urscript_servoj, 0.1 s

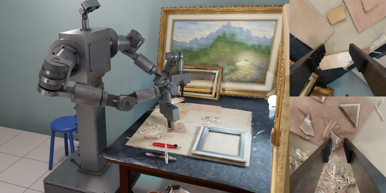R joints 157 -106 -118 -26 15 88 -4, 491 53 23, 11 12 -99, 74 -67 0, 25. L joints 45 56 -56 -107 -54 128 -17, 441 456 108, 0 0 -100, -68 -73 0, 50. Camera 935 -1679 884, -32 88 -34, 94 34 0
servoj([2.7404, -1.8572, -2.0617, -0.4593, 0.2614, 1.5414, -0.0759]) # right
rq_move(188) # right
servoj([0.7788, 0.9762, -0.9758, -1.8666, -0.9402, 2.2360, -0.2966]) # left
rq_move(123) # left

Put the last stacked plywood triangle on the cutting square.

servoj([2.7404, -1.8572, -2.0617, -0.4593, 0.2613, 1.5414, -0.0749]) # right
rq_move(193) # right
rq_move(124) # left
